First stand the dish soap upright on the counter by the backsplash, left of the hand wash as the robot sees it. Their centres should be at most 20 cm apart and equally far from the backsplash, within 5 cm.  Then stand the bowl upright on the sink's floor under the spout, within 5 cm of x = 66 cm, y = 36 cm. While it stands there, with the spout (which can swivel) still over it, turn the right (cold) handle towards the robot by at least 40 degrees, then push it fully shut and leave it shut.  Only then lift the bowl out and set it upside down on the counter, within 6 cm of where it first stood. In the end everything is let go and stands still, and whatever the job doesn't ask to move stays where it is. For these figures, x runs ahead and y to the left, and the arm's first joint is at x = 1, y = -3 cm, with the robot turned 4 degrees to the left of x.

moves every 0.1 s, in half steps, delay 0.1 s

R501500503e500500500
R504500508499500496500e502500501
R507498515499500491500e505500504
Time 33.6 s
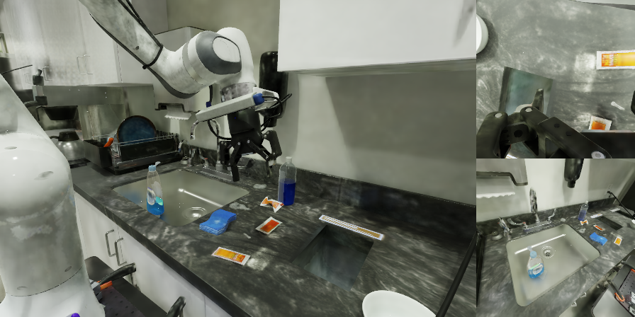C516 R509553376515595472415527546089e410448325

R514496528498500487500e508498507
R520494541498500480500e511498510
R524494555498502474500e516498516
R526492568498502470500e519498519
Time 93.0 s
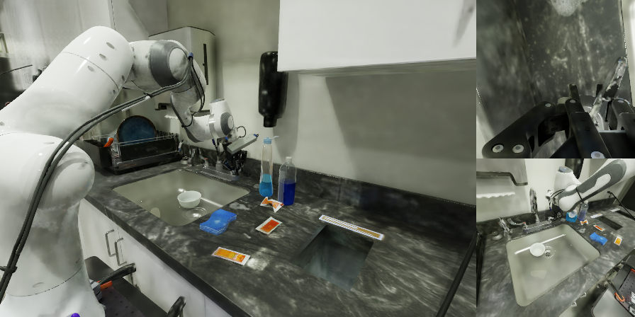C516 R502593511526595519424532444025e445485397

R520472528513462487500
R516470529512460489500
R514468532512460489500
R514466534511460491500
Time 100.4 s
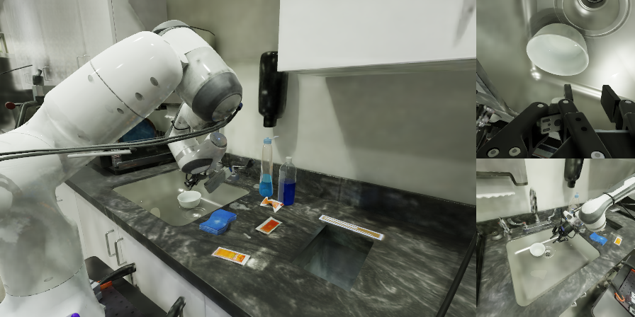C516 R446604496457570557443528423036e481493369

R472514556529498527500e562656479
R487498551525498519500e546624478
R497490547524500517500
R500486544521500513500
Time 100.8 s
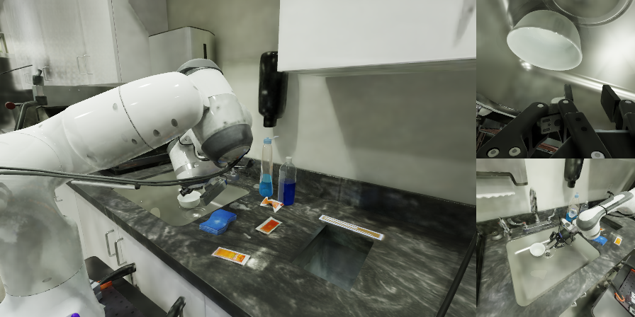C516 R439611499448561560442527423036e488511368

R503484541520500511500
R502484537518500510500
R505482535516500510500
R505482534516500508500
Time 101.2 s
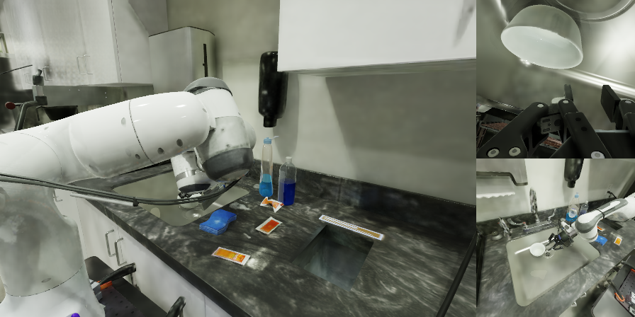C516 R436614501445556563441527424036e490520367

R506482532516500508500
R509480530515500507500
R514478528515500505500
R518474527513500505500
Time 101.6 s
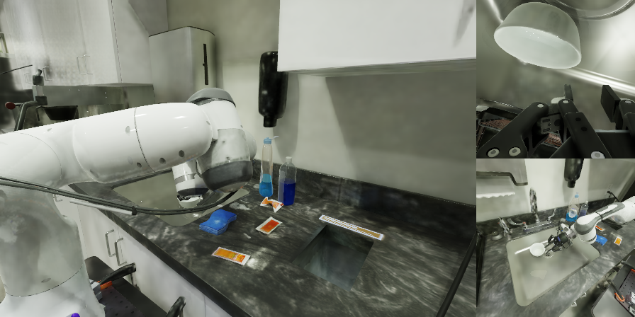C516 R434615502444553564440527425036e491525367

R521470526512500502500
R521468524510500501500
R520468522510500501500
R518468521510498501500
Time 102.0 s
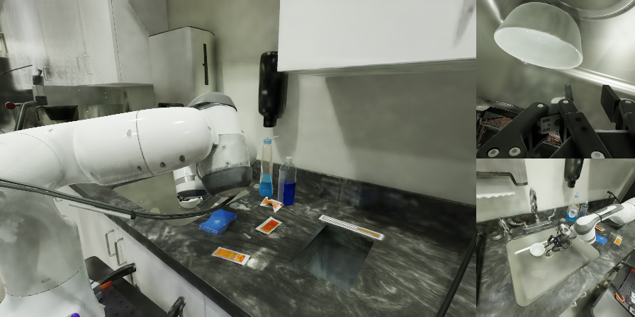C516 R434615502443551565439527425036e491527367

R516474516508498501500
R509486510
R505494504
R497500501
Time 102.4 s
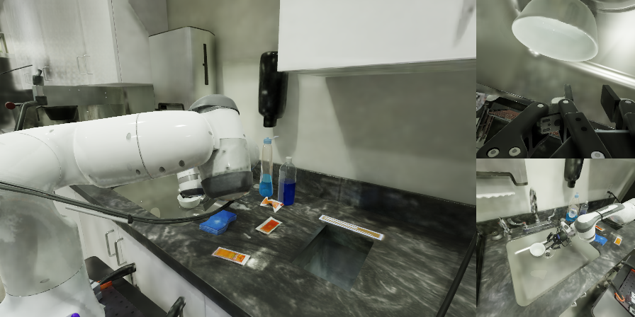C516 R437612505443549566440531426036e492528365

R496500501
R496500501
hold
hold
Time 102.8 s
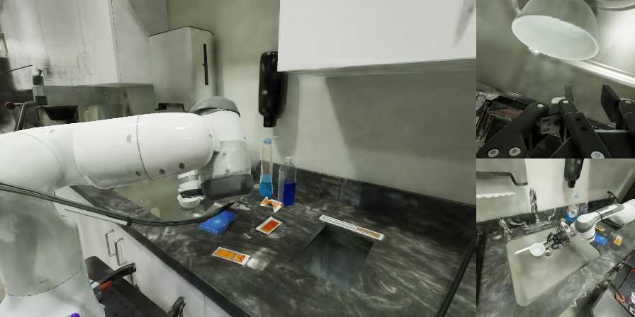C516 R436612505443548566440531426036e491529365

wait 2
R486514510
R472528520
R460542531500502500500
R456552536
R468550533
R478552528
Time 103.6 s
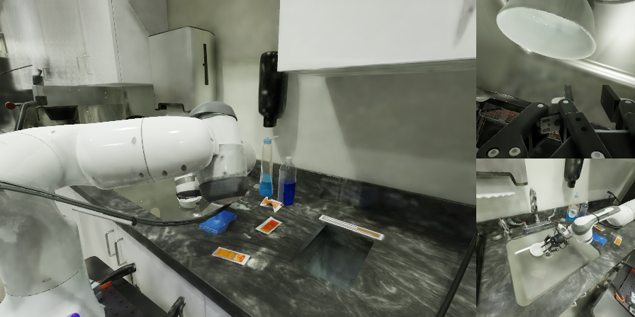C516 R430615508441547565441529425036e490532369

R490548524503504497500
R499540516503504497500
R504538512504504495500
R506538508504504495500
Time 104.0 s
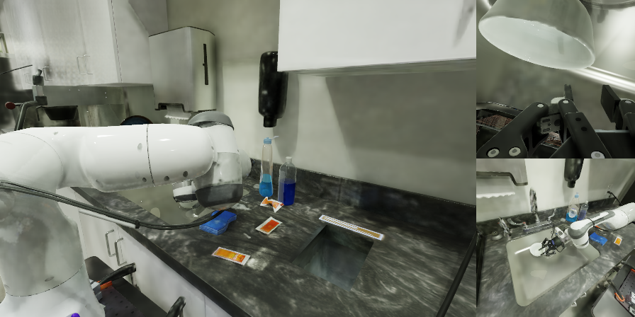C516 R427620511441547565440529425036e488537373

R504536506502502494500
R504536506502502494500
R502536505502502494500
R503534503502502494500
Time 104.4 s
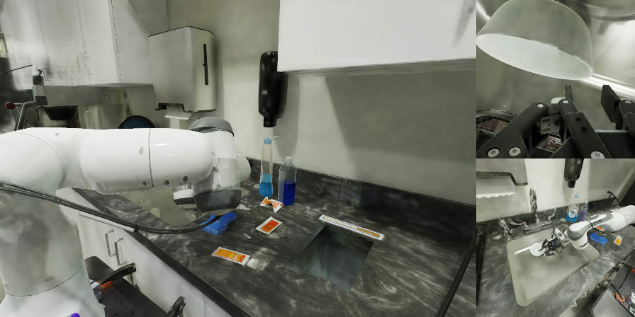C516 R427623511441546566439529426036e487540373

R503532503502502494500
R503526503502502494500
R503522503502502494500
R503518503502502494465
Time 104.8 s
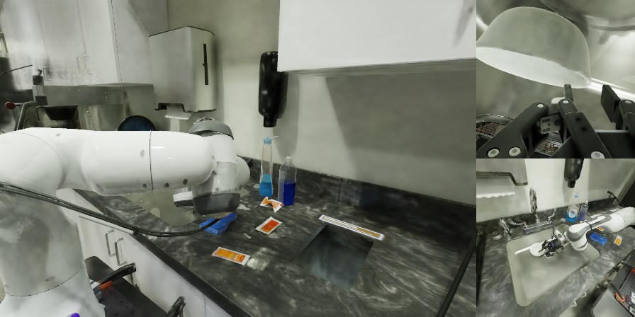C516 R427625511441546566439528426036e487542373

R504516501502500494465
R504514501503500492468
R502514501502500494478
R502512501502502494488
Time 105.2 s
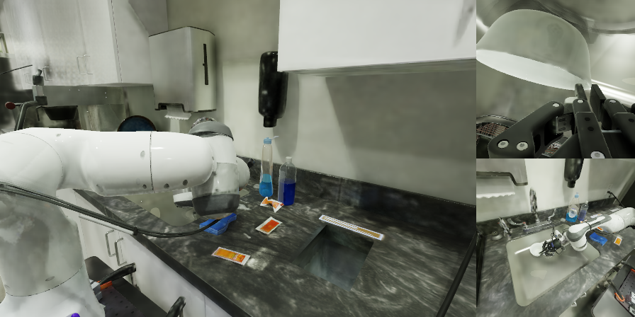C516 R427626511441546566440529426009e486542374

R502510501
R502510501
R503510499
R503508499
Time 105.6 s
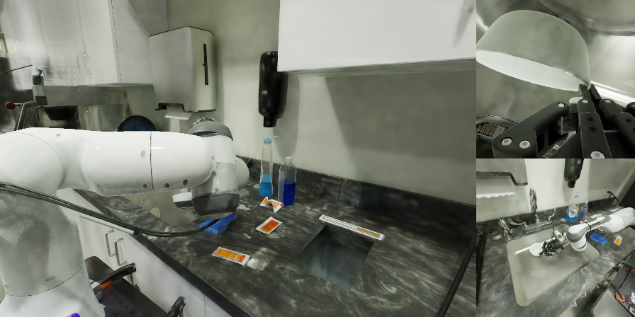C516 R427626512442547567440531426005e486542374

R503508499
R503508497
R503508497
R501508496
R501508496
R501508496
R501508496
R501508496
R501508496
R501508496
R501508496
R501510496498500499514
R501512496498500499512
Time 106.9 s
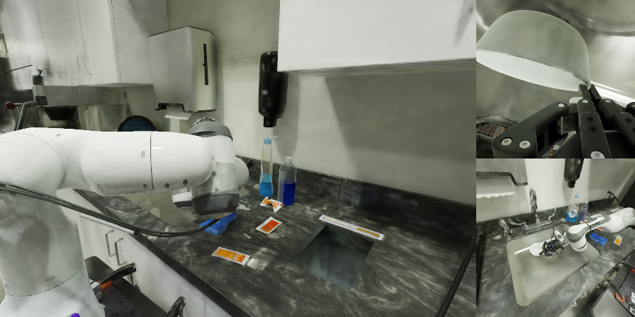C516 R427626512442547567440531426006e486542374

R501512496498500499511
hold
R501494504
R501494504
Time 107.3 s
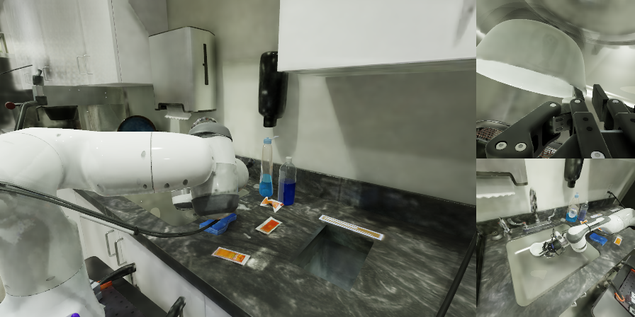C516 R427628511443548567440531426017e486543374

R499494502502500501484
R499494502502500501484
R499494502501500503487
R497494501501500503494
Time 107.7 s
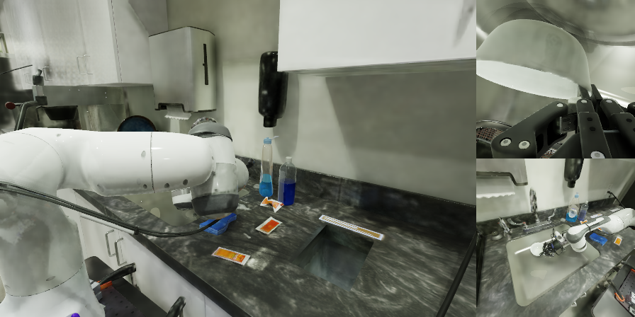C516 R427628511443548567440531426007e486543374

R497494501501500503494
R497494501501500503494
R497494501
R499494502
R500494500
R502494501
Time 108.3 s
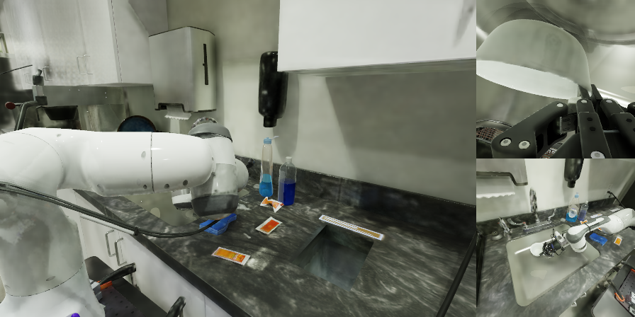C516 R427628511443548567440531426007e486543374

R503494499
R503494499
R503494499
R501496498
hold
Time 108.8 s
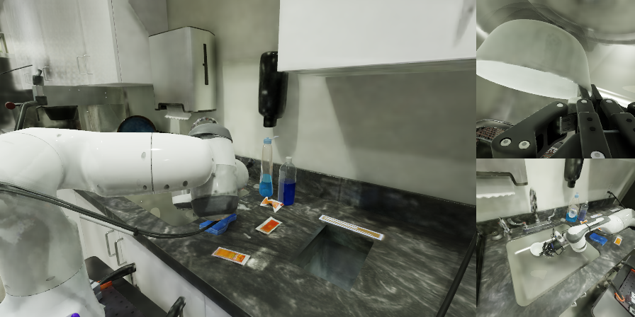C516 R427628512443547567439531427007e486543374

R497498497
R497498497
R497498497
hold
hold
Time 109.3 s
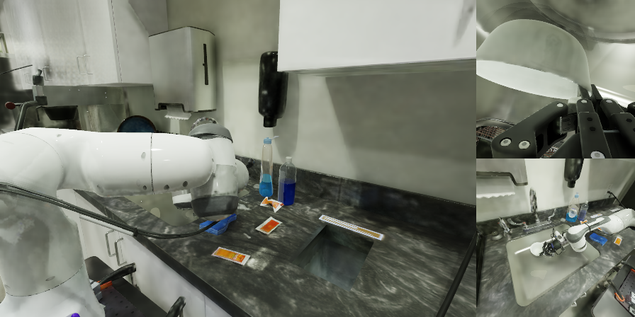C516 R427628512443547567439531427007e486543374

hold
R499472489497500497494
R501444484493500496494
R510406465483500488494
R519380450471500480494
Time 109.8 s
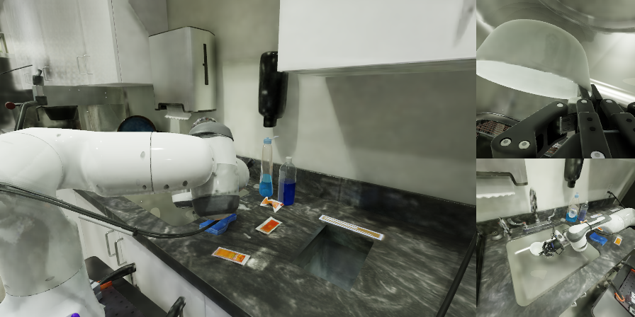C516 R426624511442546567440531426007e486539373

R533380433460500469494
R543392422450500462494
R540432433457502466494
R539466452467504472494e439332513
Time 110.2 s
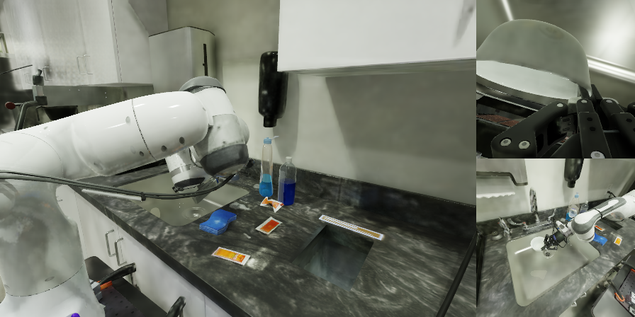C516 R428607505443557559444526421007e486516373

R533488471477506480494e454398510
R525504483486506487494
R520510492491506490494
R517508499494506494494
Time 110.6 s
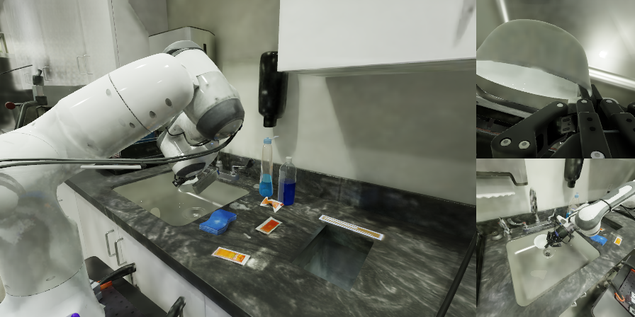C516 R430604500448567553446523419007e482500373

R513502505496504494494
R508494507498504493494
R506492508
R504494508
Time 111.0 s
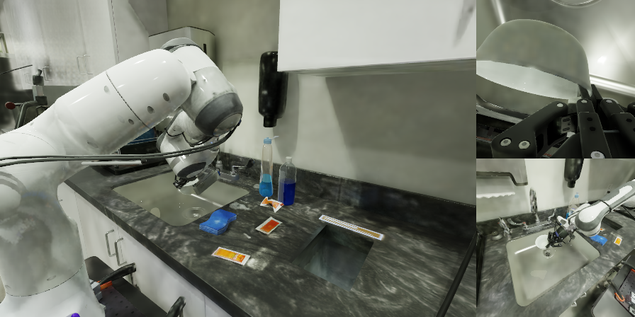C516 R432605500450570552445522419007e480498374

R502498505
R503502503
R502504501
R500504500
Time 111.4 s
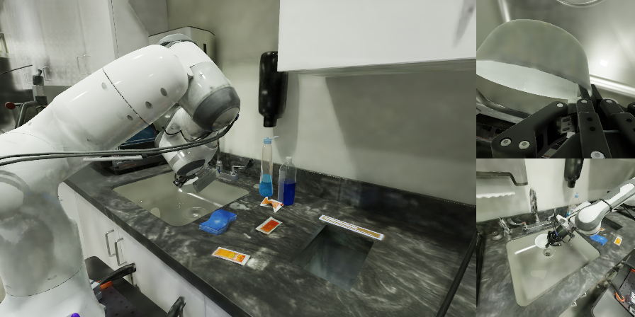C516 R432604500452571552445523420007e479496375

hold
R496502501
R496500501
R496500501
R496500501
R497500501
hold
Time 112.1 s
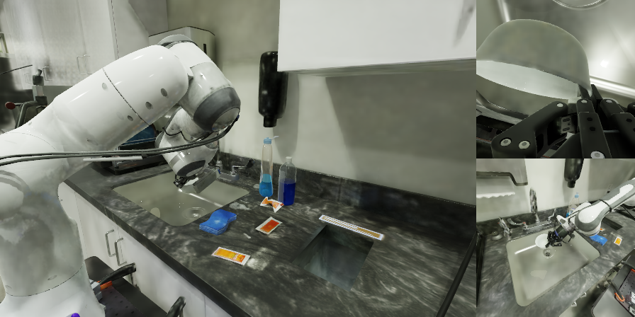C516 R432604500453571553445523420007e479496375

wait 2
R499496502
R499496502
R512472483488498492494
R525450464474498483494
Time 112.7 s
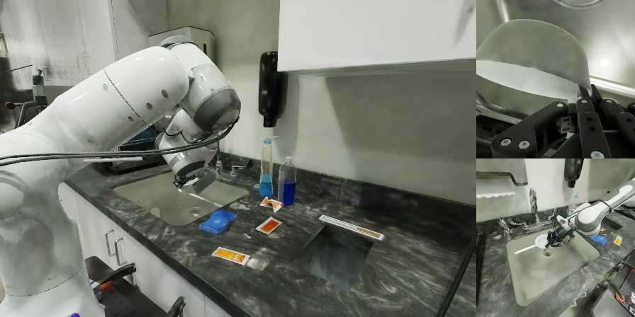C516 R432604500452570553445523420007e478495375

R538430443460498474494
R547416425450498466494
R559414406445500458494
R566416392443502455494
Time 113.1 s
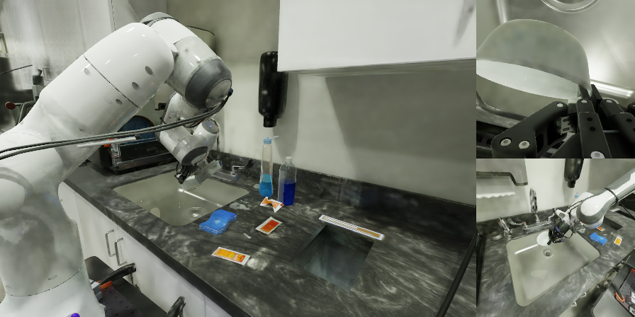C516 R435597496456579542449516415007e471483373

R570426387449504457494e361364455
R572436387454506461494e381394451
R571448389459506465494
R572462387462506470494
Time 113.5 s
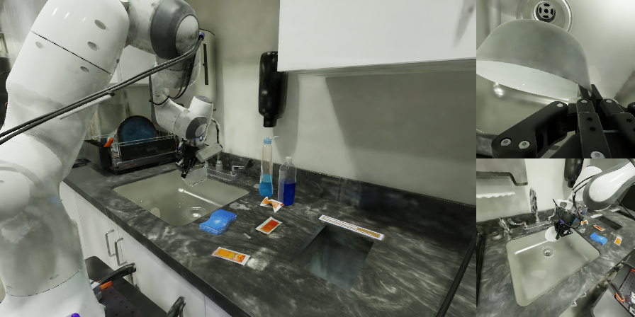C516 R442587484470593522453506412007e455466368

R571466389465506473494
R570468388467506474494
R555472413475506479494
R553470412475506479494
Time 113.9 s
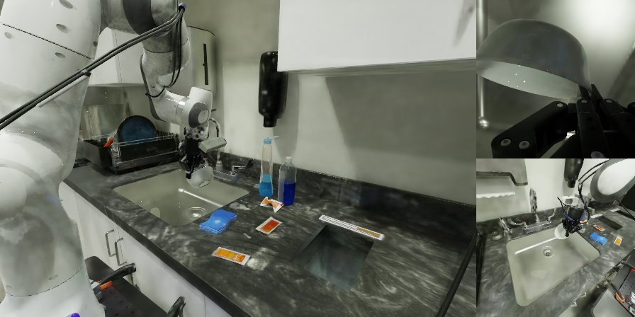C516 R451583471480598507454497411007e447459364

R554468409475506479494
R559464400472506476494
R551466418477506480494
R552464416475506479494
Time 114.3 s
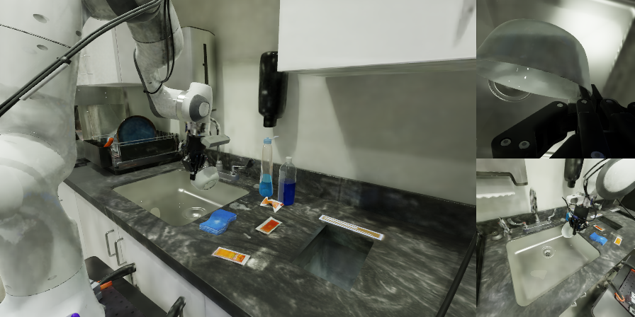C516 R457581460488599497454492412007e442456361

R551464412475506479494
R557462401472506478494
R547466419479506480494
R549464417477506480494
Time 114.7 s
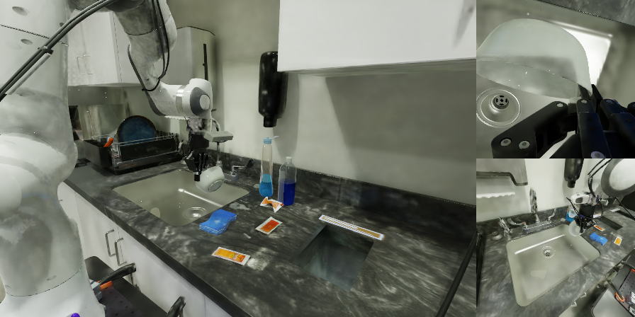C516 R463579450496599487454486412007e437454359

R551462412477506480494
R556460403474506478494
R547464419479506480494
R547464417479506480494
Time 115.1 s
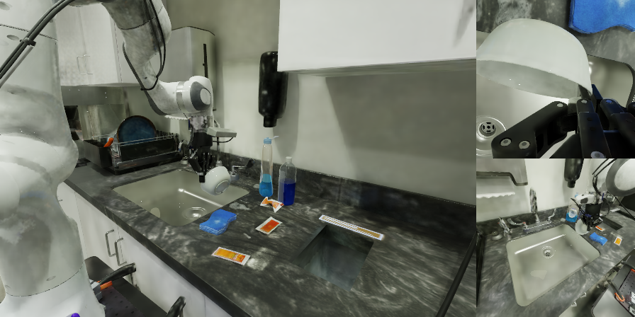C516 R470576440503597477453481414007e432452357

R549464413477506480494
R554462402475506479494
R544464420480506483494
R545466418481506481494
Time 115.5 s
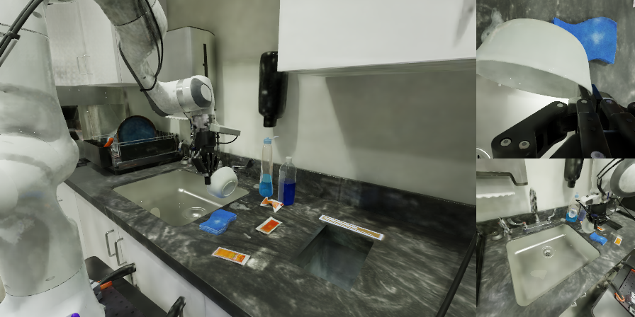C516 R476574430510594468452476415007e429451355

R547466412481506481494
R552464402477506480494
R543466417482506483494
R545468416482506483494
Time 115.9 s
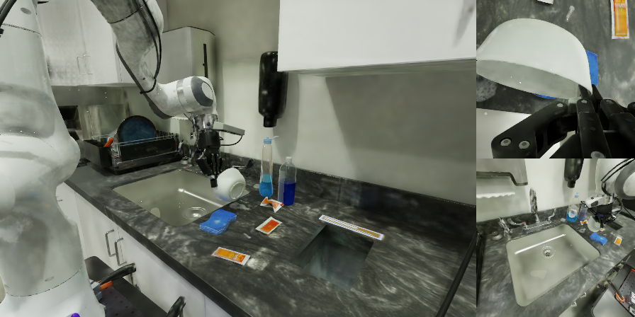C516 R483572420517590460451473418007e426450353

R547468412480504483494
R552468404479504482494
R542470419482506483494
R543470417484506484494
